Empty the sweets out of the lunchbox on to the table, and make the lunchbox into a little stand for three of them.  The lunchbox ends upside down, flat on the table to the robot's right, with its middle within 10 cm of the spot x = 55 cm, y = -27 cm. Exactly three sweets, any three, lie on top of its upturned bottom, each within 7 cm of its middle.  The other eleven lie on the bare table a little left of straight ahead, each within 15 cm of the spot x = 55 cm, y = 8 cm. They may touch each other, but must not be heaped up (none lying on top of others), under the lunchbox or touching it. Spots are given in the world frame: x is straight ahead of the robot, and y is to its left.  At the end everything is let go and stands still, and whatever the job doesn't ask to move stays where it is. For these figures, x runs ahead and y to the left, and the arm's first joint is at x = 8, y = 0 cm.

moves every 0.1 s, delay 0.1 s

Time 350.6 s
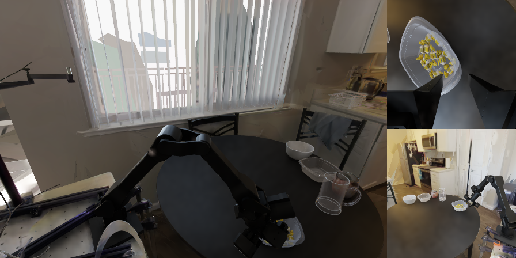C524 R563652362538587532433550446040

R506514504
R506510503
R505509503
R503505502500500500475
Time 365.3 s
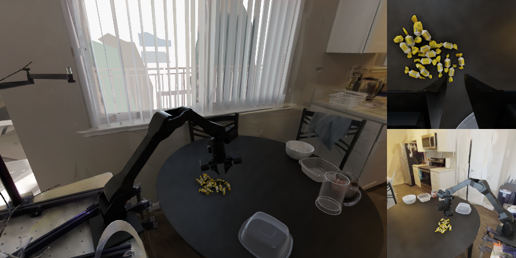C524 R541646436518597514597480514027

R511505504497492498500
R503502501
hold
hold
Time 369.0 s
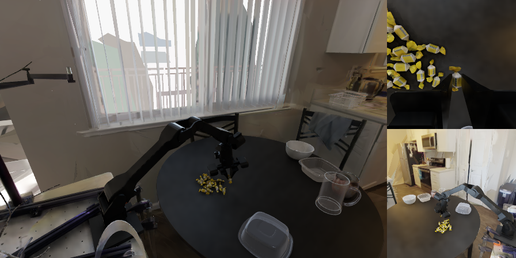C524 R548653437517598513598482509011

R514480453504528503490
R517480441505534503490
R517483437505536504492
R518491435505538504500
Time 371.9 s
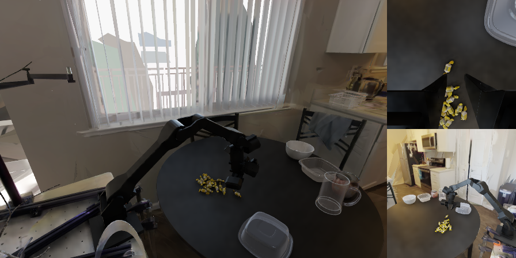C524 R554646419518598510445519419028

R497501510507528503500
R498502506504519503500
R499500503502508501500
hold
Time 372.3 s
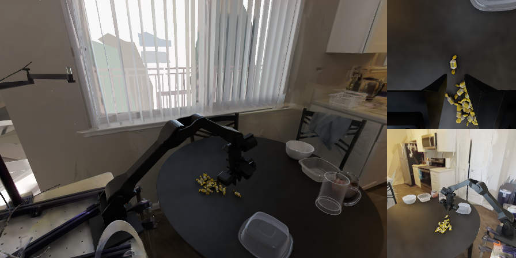C524 R554646422519598511423521440028

hold
hold
hold
R502509502
R504517503
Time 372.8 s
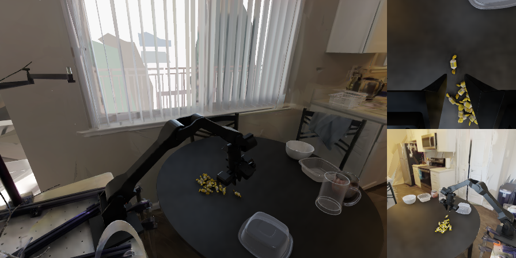C524 R554647422519598511423522440028

R506528505
R506534507
R505532506
R505526505
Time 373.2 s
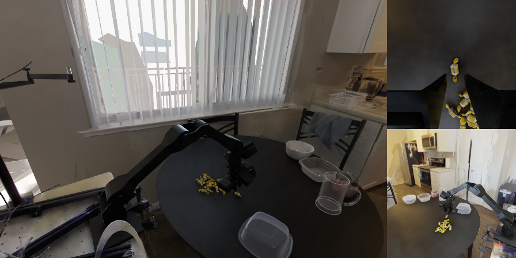C524 R556660424519598511423521439028

R505517504
R503512502
R501506500
hold
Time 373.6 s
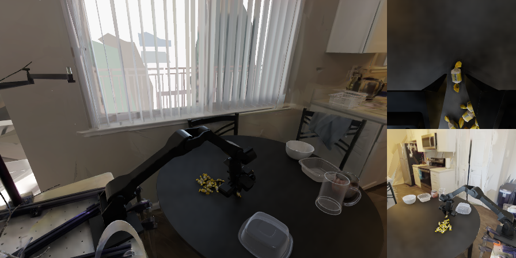C524 R557665425519598511424521439028

hold
hold
hold
R500500501500499500472
R500500500500499500472
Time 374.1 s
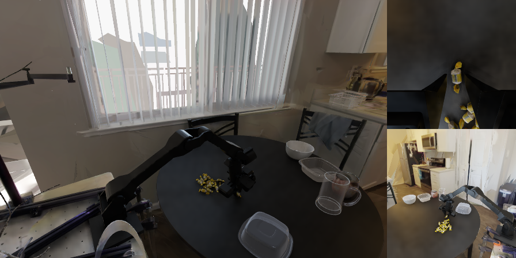C524 R557665425519598511424522439014

R501500500500500500487
R500501500500500500488
R500500500500500500488
R500500499500500500488
R500489499
R499478500
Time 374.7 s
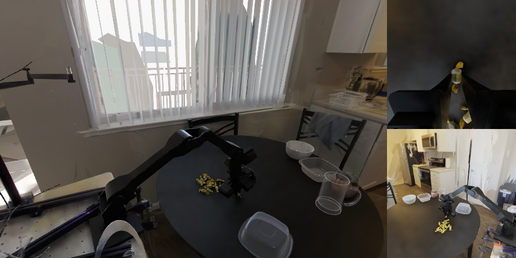C524 R557664425519598511423521439012

R500471500
R500470500
R500482500
R500494501
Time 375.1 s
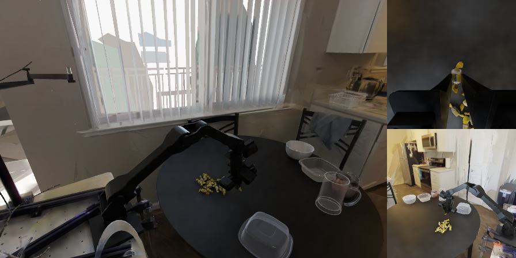C524 R557653425519598511424522439012

hold
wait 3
R501496493499497500490
R503492486498494500490
R507485468495487499490
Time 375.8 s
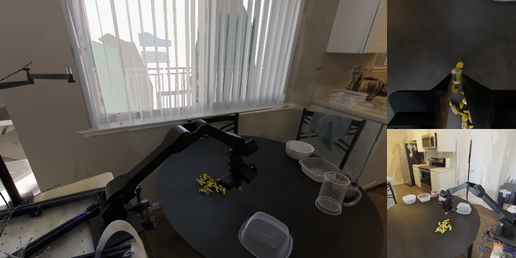C524 R557652423518598510426521436012

R510479455494481498490
R512480443492477498490
R513483439492475498490
R514489437491474499490
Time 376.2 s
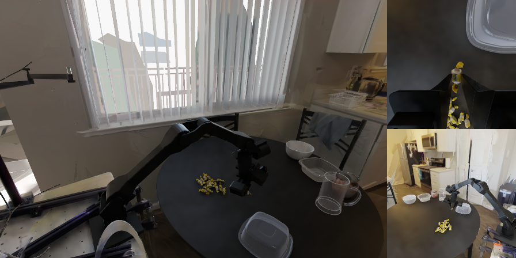C524 R562645402517598507449515416012

R514494436491473499490
R515497436491473498490
R515499436491473498490
R514501441491475499490
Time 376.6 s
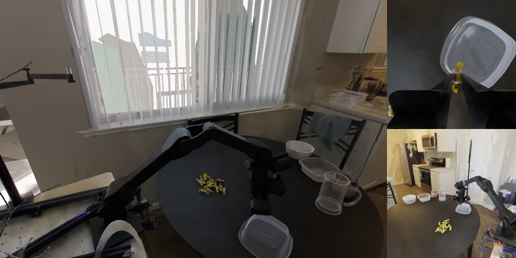C524 R567643377516599504484507402012

R513502445492477499490
R508512466495486499490
R505519486497493499490
R501519498
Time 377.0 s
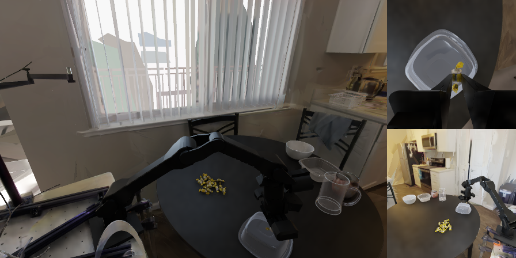C524 R571648362517599501505500400012

R500512500
R500505500
R500502500
R500500500500500501514
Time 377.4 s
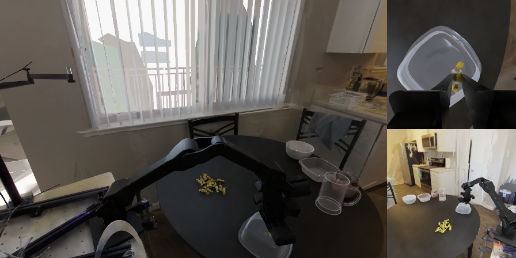C524 R571651362516599501506500400012

R501499500500500500514
R500500500500500500514
hold
hold
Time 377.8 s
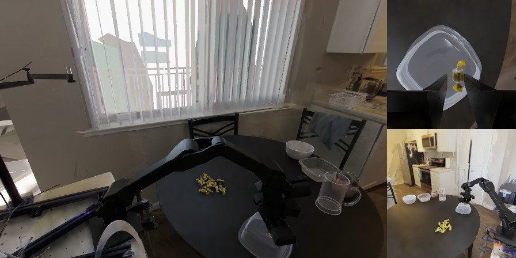C524 R571651362516599501506500400025

hold
hold
R499493500
R499485500
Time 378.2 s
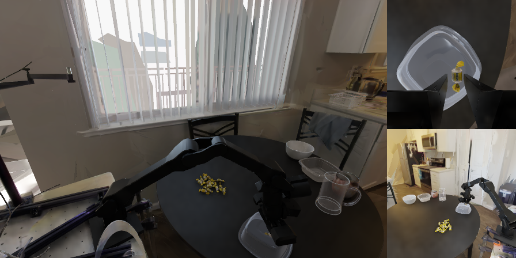C524 R570650362516599501506500400025

R491479516501503501500
R483478532503507501500
R475488549504510502500
R471497556504512502500
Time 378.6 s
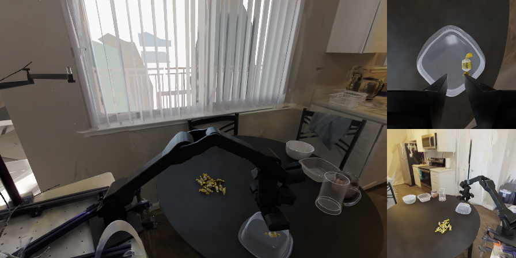C524 R565642372515599502498502400025

R470502559504513502500
R470502559504513503500
R470500558504513503500
R469500558504513503500
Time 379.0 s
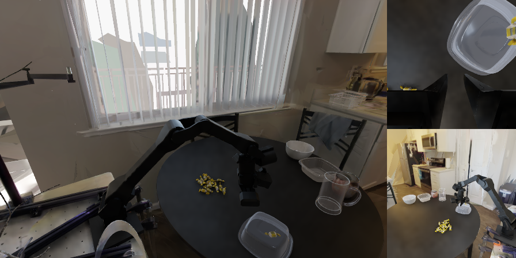C524 R553643396512599503480506402025

R469500558504513502500
R470500558504513502500
R470500558504513503500
R471500559504512503500
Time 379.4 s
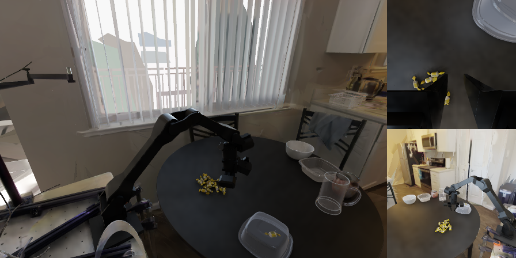C524 R541642419511599505463509408025

R470503559504512503500
R470505558504513503500
R471507555504513503500
R473508552503511503500
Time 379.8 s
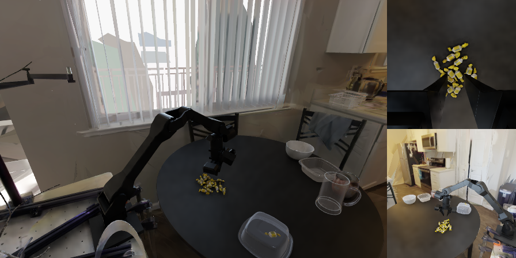C524 R530644442509599508447511416025

R481507536502508502500
R488505523501505501500
R496502510
R498501504
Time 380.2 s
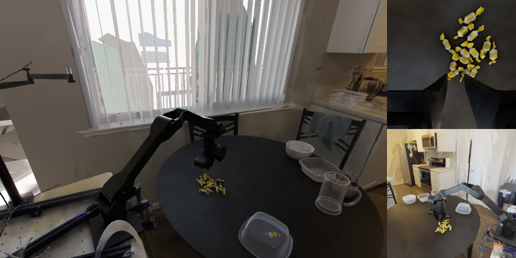C524 R524646452508599509440512421025

hold
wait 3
R501508501501501500500
R502517502
R502529503501502500500
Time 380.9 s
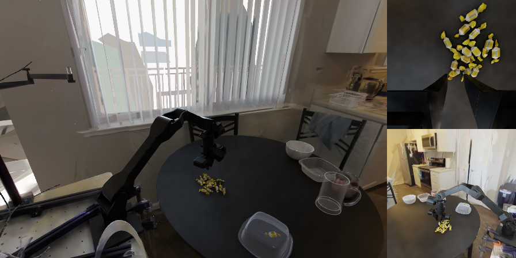C524 R525650453508599509439512421025

R502536504501503500500
R501533505
R502526504
R501517504
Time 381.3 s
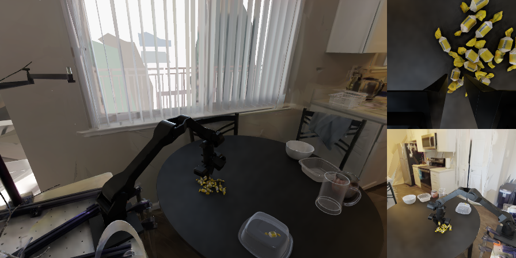C524 R525662454509599509437513423025

R502511503
R501505501
hold
hold
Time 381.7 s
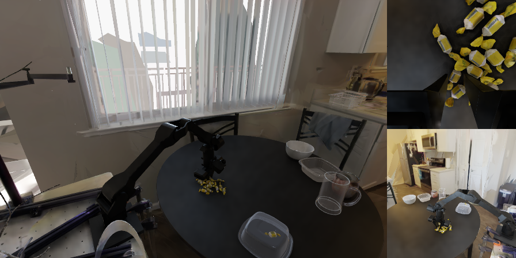C524 R526665454509599509437513423025

hold
hold
R500500501500501501474
R499500500500501501474
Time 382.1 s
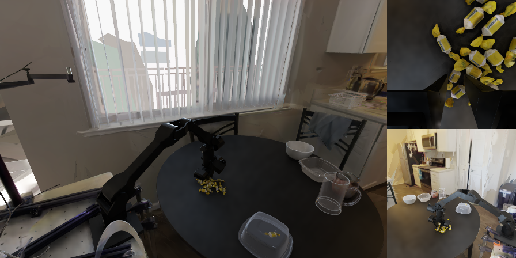C524 R526665454509599509437513423016

R500500500500500500485
R500501500500500500485
R500500500500500500485
R500488500
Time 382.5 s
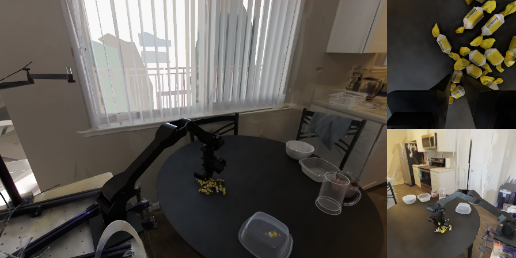C524 R526665454509599510437513424015

R499478499
R500471500
R500471500
R500483500
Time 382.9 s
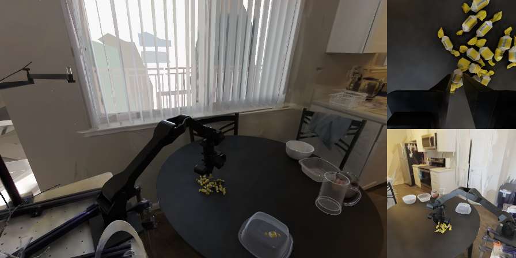C524 R525656454508599509437513424015

R500495500
hold
hold
hold
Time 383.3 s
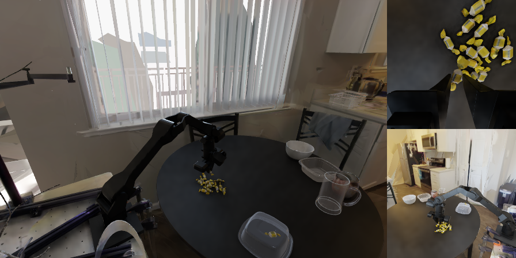C524 R525654454508599509437513424012

R500500500500500500489
hold
hold
hold
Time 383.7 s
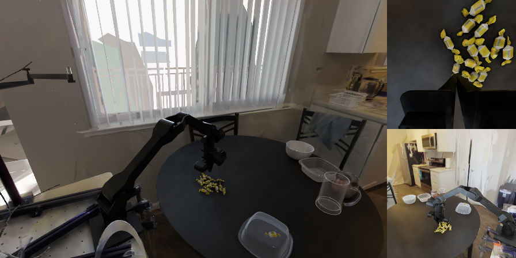C524 R525654454509599510437513424000

hold
R500500500500500500528
R501500500500500500528
R500500500500500500522
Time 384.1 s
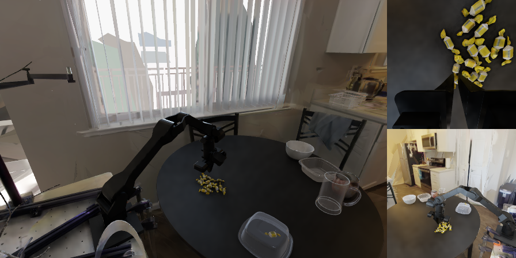C524 R525654454509599510437513424027

hold
hold
hold
hold
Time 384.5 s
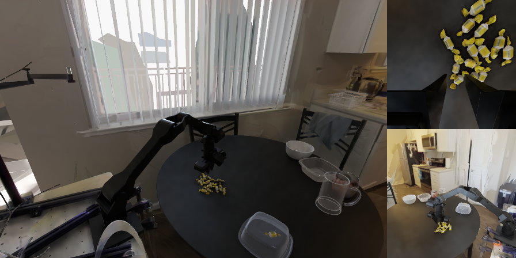C524 R525654454508599509437513424028

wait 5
R500505501501505500500
R501511501501510501500
R501520501502518502500
R501525502503523502500
R501522502502517502500
